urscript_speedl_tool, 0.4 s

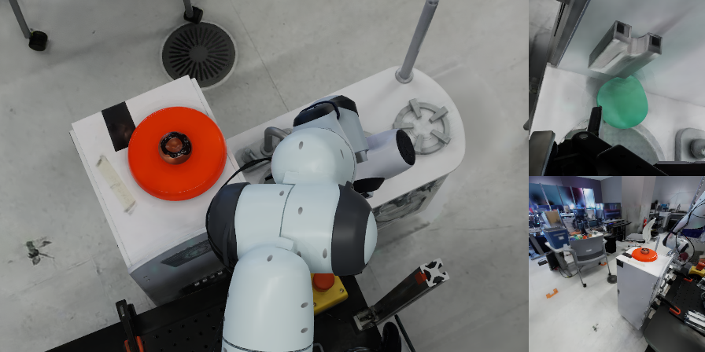R 29 1534 467, -66 75 -4, -51 -41 76, 88. Camera 1308, 0 95 32, 100 0 0

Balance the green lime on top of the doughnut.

speedl(in_tool([-0.026, -0.020, 0.043, 0.01, 0.00, -0.01]), a=5)
rq_move(1)
